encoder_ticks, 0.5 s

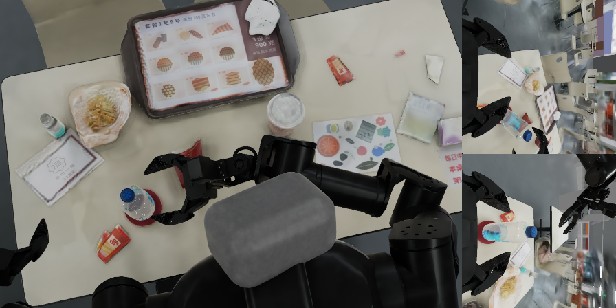R joints -26 -26 63 -117 -20 33 27, 266 207 165, 0 91 -42, 100 0 0, 92. L joints 32 8 61 -139 0 45 -77, 266 456 230, 76 -28 -59, -35 -94 0, 92. Camera 48 55 1422, 21 -4 -98, -18 -98 0
1755,1757,2767,721,1819,2427,2350,92,2410,2133,2740,465,2043,2562,1173,92

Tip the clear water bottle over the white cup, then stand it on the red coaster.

1755,1711,2737,655,1788,2457,2356,92,2410,2133,2740,465,2043,2562,1173,92
